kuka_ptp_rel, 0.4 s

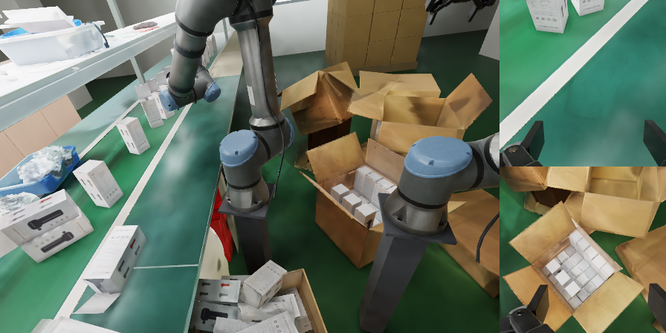R joints -73 -53 -111 -77 82 15, 367 -312 1174, 50 1 -87, -1 -100 -2, 87. L joints -29 -95 -132 -3 86 4, 403 658 911, 38 53 -76, 81 -58 0, 88. Camera -565 2 1326, 75 30 -59, 27 -95 -13

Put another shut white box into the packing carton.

R: GRIP(87.4)
L: PTP_REL {A1 12.69, A2 -4.24, A3 5.43, A4 0.50, A5 -0.99, A6 0.93}
L: GRIP(87.6)
